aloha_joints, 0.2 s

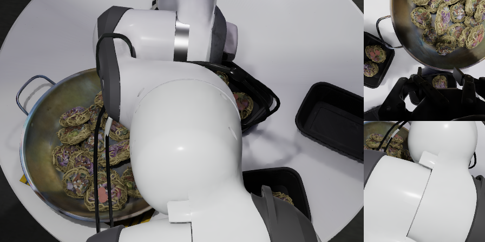R joints -17 34 -12 -93 13 123 50, 609 -295 165, -1 8 -100, 99 11 0, 71. Camera 141 -13 1105, 40 -25 -88, -53 -85 0
[-0.298, 0.595, -0.207, -1.620, 0.219, 2.145, 0.877, 0.80]

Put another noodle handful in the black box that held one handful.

[-0.291, 0.619, -0.214, -1.577, 0.220, 2.122, 0.930, 0.80]
